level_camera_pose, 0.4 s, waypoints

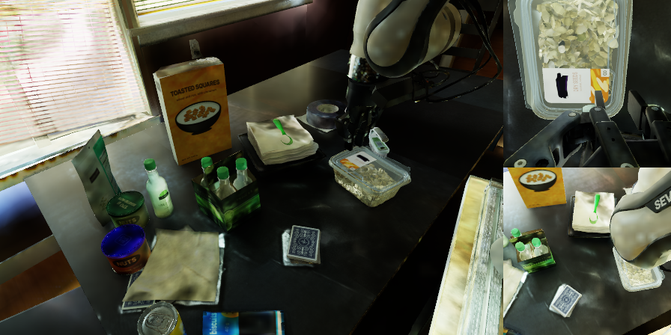R 233 403 622, 0 100 1, -86 0 -51, 29. Camera 549, -3 60 80, 100 5 0
R558601405500600501414500449029

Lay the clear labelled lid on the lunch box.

done
